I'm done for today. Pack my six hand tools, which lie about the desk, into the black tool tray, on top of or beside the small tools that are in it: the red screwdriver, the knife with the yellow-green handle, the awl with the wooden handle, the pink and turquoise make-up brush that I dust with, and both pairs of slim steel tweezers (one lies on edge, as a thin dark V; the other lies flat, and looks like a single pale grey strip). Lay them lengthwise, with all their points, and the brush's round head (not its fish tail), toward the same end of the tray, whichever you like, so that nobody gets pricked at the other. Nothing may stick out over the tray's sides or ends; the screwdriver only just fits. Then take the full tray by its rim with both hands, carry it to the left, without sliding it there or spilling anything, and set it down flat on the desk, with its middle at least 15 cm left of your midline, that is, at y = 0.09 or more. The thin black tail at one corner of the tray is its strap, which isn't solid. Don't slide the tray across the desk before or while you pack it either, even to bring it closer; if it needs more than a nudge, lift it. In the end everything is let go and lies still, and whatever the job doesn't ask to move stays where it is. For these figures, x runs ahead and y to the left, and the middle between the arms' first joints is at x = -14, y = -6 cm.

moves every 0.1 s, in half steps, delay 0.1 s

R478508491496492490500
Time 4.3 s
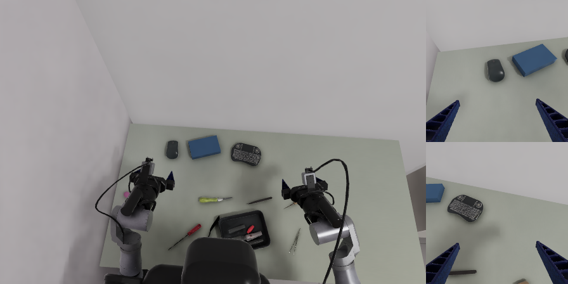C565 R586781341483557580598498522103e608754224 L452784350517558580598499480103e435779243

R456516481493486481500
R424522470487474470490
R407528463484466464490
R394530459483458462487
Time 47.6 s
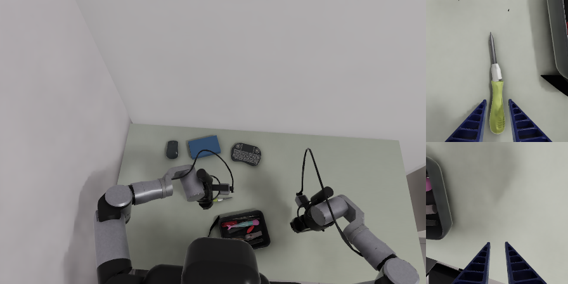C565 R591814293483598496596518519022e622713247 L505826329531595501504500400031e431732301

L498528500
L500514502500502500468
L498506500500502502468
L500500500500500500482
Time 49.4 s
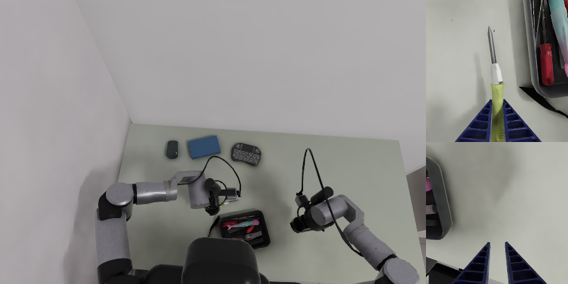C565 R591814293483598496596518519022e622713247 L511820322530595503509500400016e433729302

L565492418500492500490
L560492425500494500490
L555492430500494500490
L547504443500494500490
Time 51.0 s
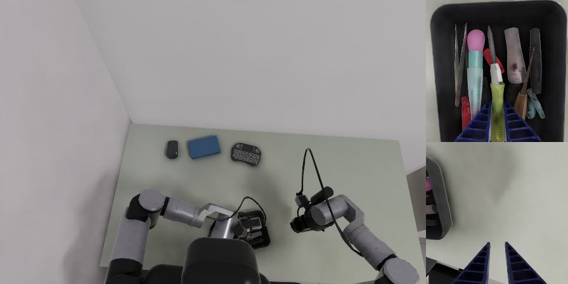C565 R591814293483598496596518519022e622713247 L534826293530595505519499402022e454739300

hold
hold
hold
hold
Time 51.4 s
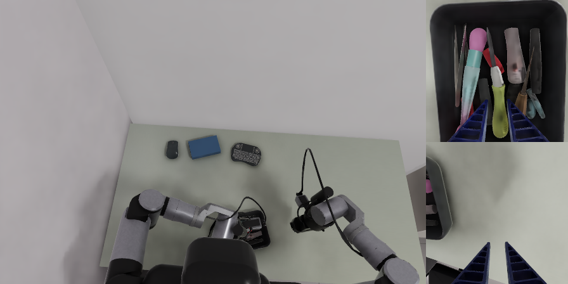C565 R591814293483598496596518519022e622713247 L534826293530595505519499402027e453738300

hold
L500478500
L500456500500498500500
L490448502486474498500
L478452500469450499500
L468476501460432505500
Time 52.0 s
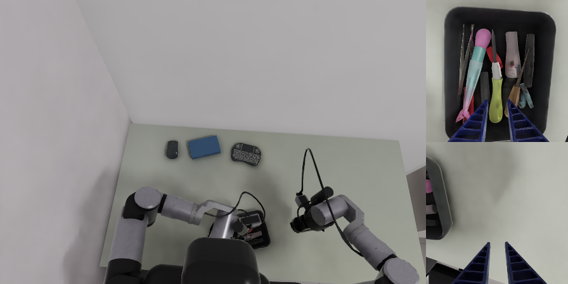C565 R591814293483598496596518519022e622713247 L533820293530595503527495404027e452736301

L465496498457424507500
R478502504 L460508501455422512500
R457506507 L462508500456422514500
R429508512 L462506502456424518495
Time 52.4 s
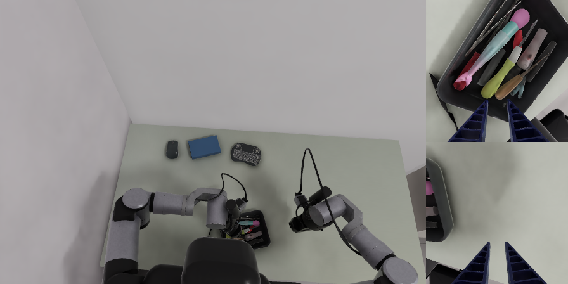C565 R588815294483598496597518519022e622714248 L525817292527595486578470444027e444739300

R415510514 L462506500459426519495
R413510513 L468506503465436520500
R421510511 L472506501469446519500
R437508509 L480504501478458516500
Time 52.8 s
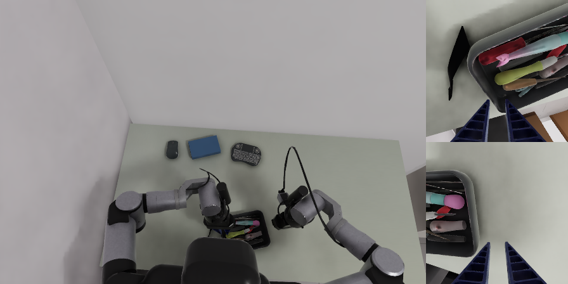C565 R574817296483598496597518519022e619721254 L518818291524593472596473493023e439742298

R451504508 L482504501484468513500
R476502504 L490500502491484506500
R492500501 L494500503
hold
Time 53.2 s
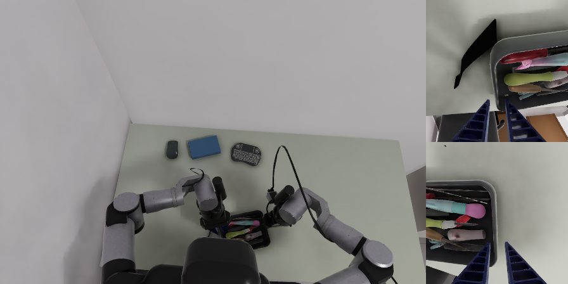C565 R564818298482598496596518519022e616726259 L514819291523591466597482519023e438743297

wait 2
R491514497 L501514496
R485528494500498498500 L505530491500502500500
R487534492 L506534489
R495534495 L506530489
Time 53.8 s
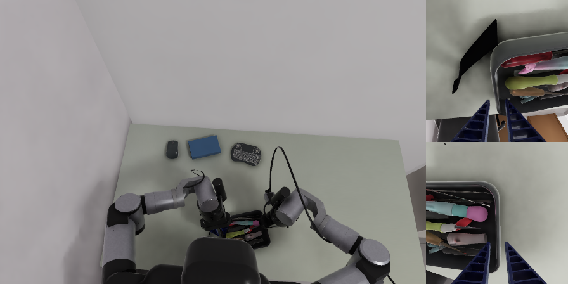C565 R562821298483599497596517520022e615728260 L515822290523591466597482518023e438745297

R497530496 L505524491
R497524496 L505520493
R500512498500500502478 L504512497500500500477
R502504498500500500478 L500504500500500500477
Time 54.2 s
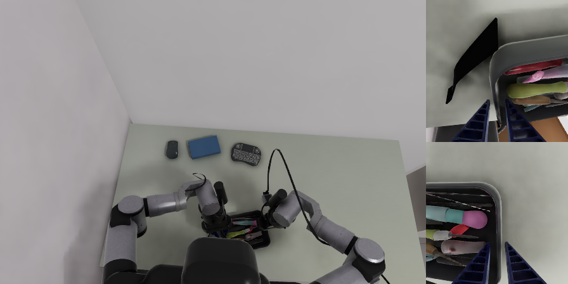C565 R561826297483599496596517520022e613731261 L516827289523591466597482518023e440747296

R502502498500500500491 L500502502500500500490
L502500502500500500495
L502500502500500500495
L502500500502500500495
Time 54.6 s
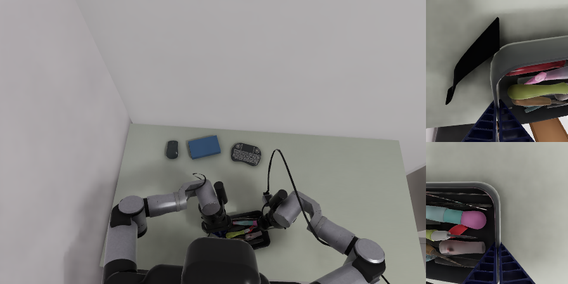C565 R562827297483599497596517520005e613731260 L516827288523591466597483518005e440747295

hold
hold
hold
hold
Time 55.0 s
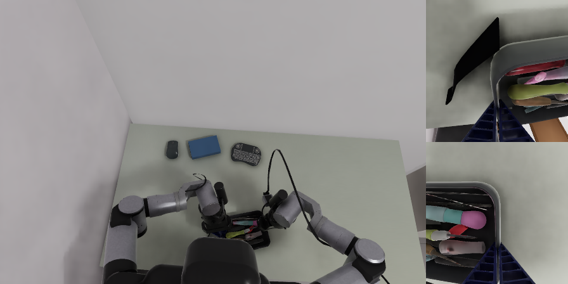C565 R562827297483599497596517521005e613731260 L516827288523591466597483518005e440747296

R500488500 L500488500
R500476500 L500476500
R494458503 L496458503
R491448506500502500496 L493448507
R464460512500506500496 L465460520500506500495
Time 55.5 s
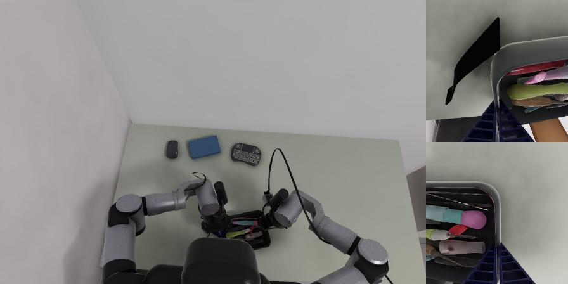C565 R561823296483598496596518520005e614729260 L515823288523591466597483518005e439745296

R438474519502508500496 L438476531500510500495
R419486524502510500495 L419488538500512500495
R413494523502512500495 L413494539500514500495
R411496523502512502495 L412498541498512500495
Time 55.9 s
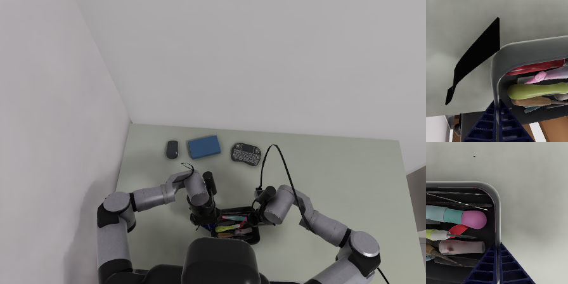C565 R548818299483599497598517512005e608732267 L502818295520591465598482510005e430741297

R411496525500512502495 L414498541498512500495
R411496527500512500495e434540544 L412498541500510500495
R409496525502512500495e430538540 L411496539500512500495
R409496525502514500495 L411496539498512500495
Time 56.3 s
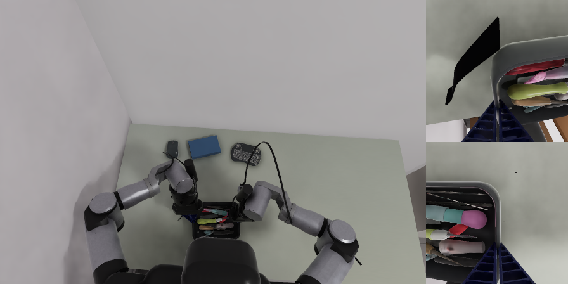C565 R530818303483598499598517503005e596739276 L483818304516591463598482500005e422737296

R411496525502512500495 L414496541498512500495
R413496527502512500495 L415496539498510500495
R415496526502512500495 L417496538500510500495
R421496523502512500495 L423496535500510500495
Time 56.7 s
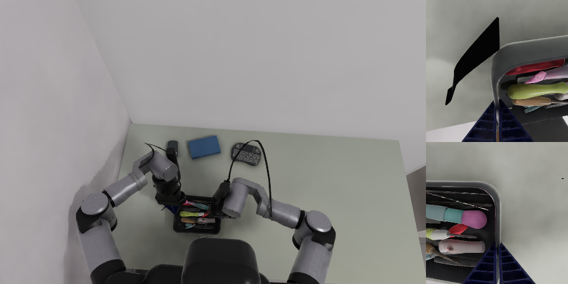C565 R513818307483599500598517495005e583744283 L467818311513591461598482491005e417735295

R425496523500512500495 L428496532498510500495
R433496521500510500495 L436496529498508502495
R437496521502510500495 L440496528498508502495
R446504519502510500495e444506505 L449504523500506500495
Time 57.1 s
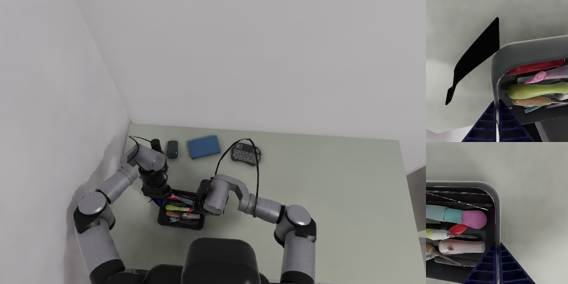C565 R497818310483598501598517487005e568745288 L451817319510591461597482484005e416733296

R452510516502508500495e450506502 L455510520498504500495
R469522511 L473522511e520500509
R486530511 L487532504498500500495e522504509
R495530507 L496532499
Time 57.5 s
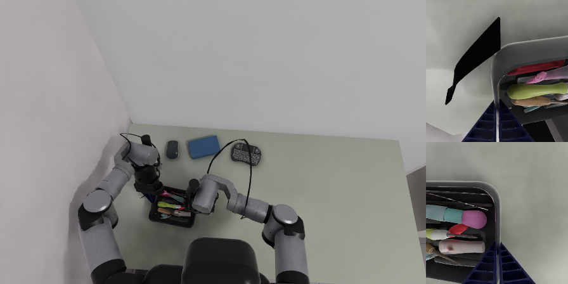C565 R488821312483599503597517482005e558747288 L442821323508591460596482480005e420733297

R499528504 L499526496
R499522504 L501520496
R501516504 L501516496
R501506504 L501508496
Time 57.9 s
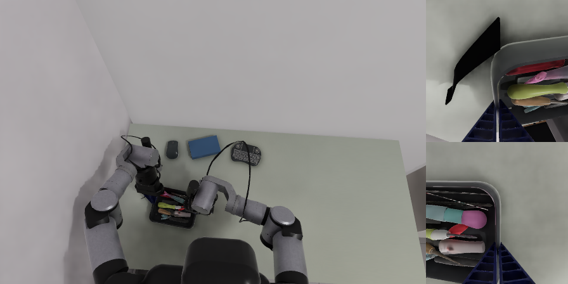C565 R487826313483599503597517482005e557748287 L442826324508591460596482479005e423735298

Re501492506 L501502496
L501500496
L501500496
L501500496
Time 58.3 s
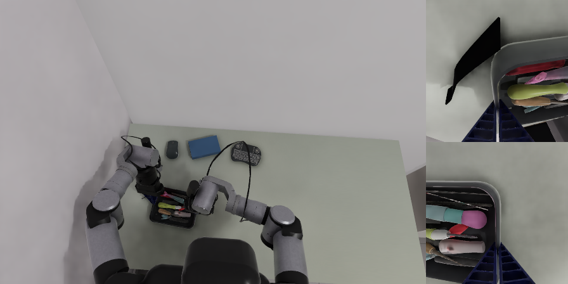C565 R487827313483598503597517482005e557748287 L442827324508591460596482480005e424735298

L501500496
L501500496
L501500496
L501500496
L499500496
L499500496
L501500496
L501500496
R498500502500502500517 L501500496500502500516
R498500502500502500517 L501500496500502500516
R502500500500500500512 L500500498500500500512
L494498503
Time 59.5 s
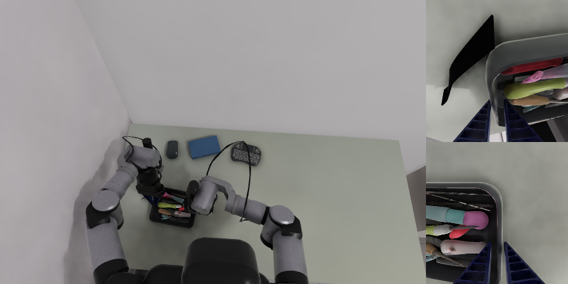C565 R487827313483598503597517481020e557748287 L442827323508591460596482478019e423735298

L496498503
L498500500
hold
R502488498 L497488507
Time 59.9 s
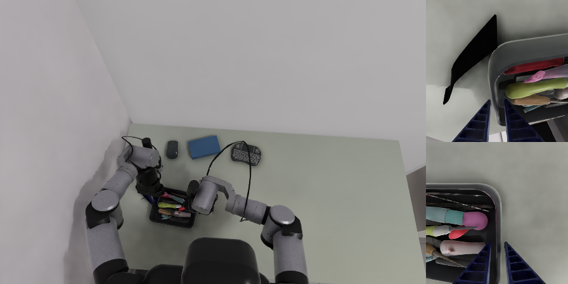C565 R487827313483598503597517481020e557747288 L442827323508591460596482479020e423735298

R504474499 L496476513
R504458501 L497462519
R507450503 L499454520
R504454501 L499458518
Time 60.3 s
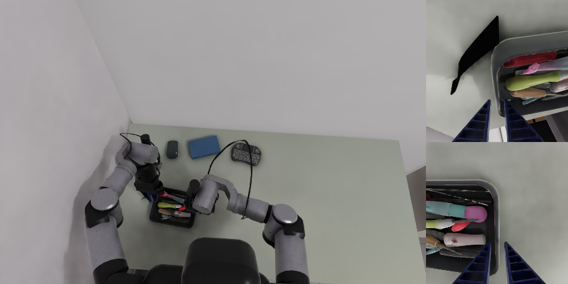C565 R488823313483599503597517481020e558746288 L441823325508591460596482479020e423733298

R504462501 L499466516
R502478502 L499482508
R501492504 L501494504
hold
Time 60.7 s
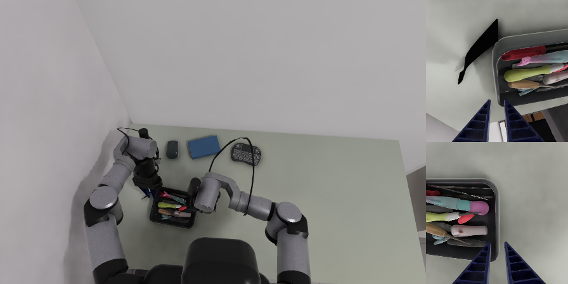C565 R489816313483599503597517481020e561743290 L441816328508591460596482479020e424730300

hold
hold
hold
hold
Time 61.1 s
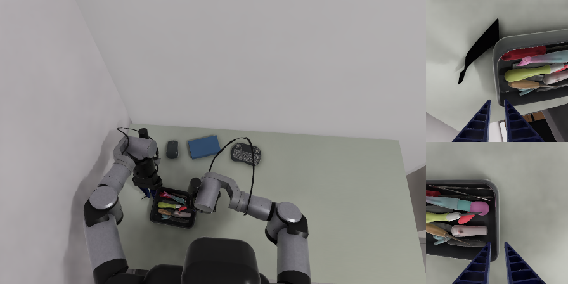C565 R489815313483598503597517481020e561743290 L441816328508591460596482479020e424730300

hold
hold
hold
hold
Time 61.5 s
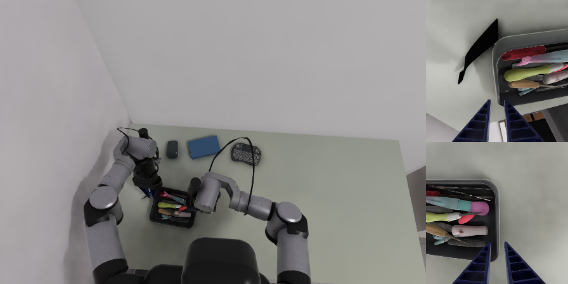C565 R489815313483598503597517481020e561743290 L441816328508591460596482479020e424730300

hold
hold
hold
hold
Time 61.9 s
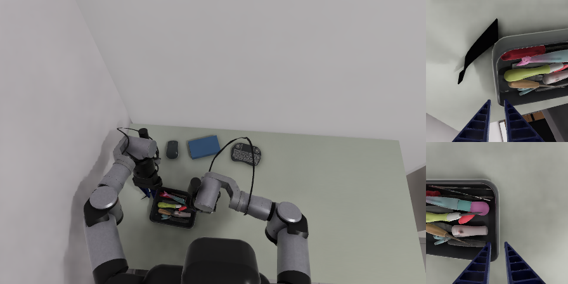C565 R489815313483598503597517481020e561743290 L441816328508591460596482479020e424730300

done
